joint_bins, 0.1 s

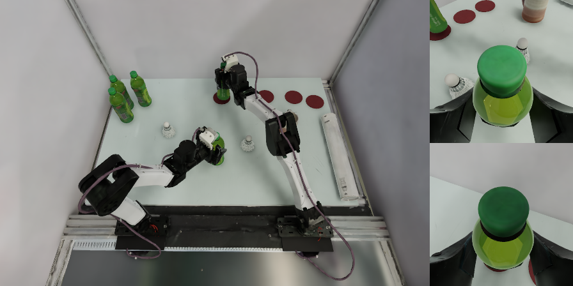R joints 24 149 128 7 1 1, 661 -5 134, 89 39 -24, 40 -92 -1, 66. L joints -44 87 28 47 0 0, 297 17 120, 70 -68 -21, -69 -72 0, 66. Camera -178 4 939, 51 3 -86, 1 -100 -2

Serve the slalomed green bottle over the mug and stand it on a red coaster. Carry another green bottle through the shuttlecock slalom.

128 129 127 129 128 128 72 128 128 128 128 128 128 73
